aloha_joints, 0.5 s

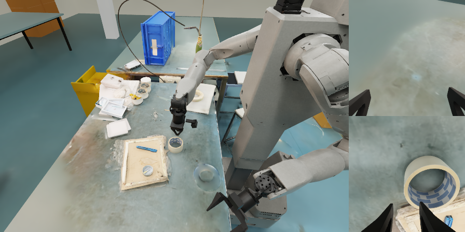R joints -57 -23 87 96 33 9 84, 465 67 96, 0 -1 -100, 12 99 -1, 31. L joints -44 -1 32 -129 25 21 -10, 284 523 151, 77 52 -38, 56 -83 0, 89. Camera 412 736 819, 8 -74 -67, -99 -11 0
[-0.776, -0.013, 0.556, -2.244, 0.432, 0.362, -0.171, 0.99, -1.002, -0.407, 1.511, 1.681, 0.568, 0.164, 1.467, 0.35]

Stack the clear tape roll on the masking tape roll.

[-0.776, -0.013, 0.556, -2.244, 0.432, 0.362, -0.171, 0.99, -0.987, -0.395, 1.566, 1.604, 0.604, 0.183, 1.373, 0.36]
